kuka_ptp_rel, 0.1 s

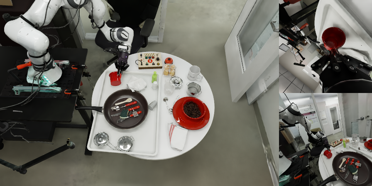R joints 60 70 -29 -96 -9 111 100, 442 99 94, -21 -84 -49, 74 19 -64, 13. Camera 593 -792 1284, 0 52 -85, 100 0 0

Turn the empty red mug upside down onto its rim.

GRIP(0.0)
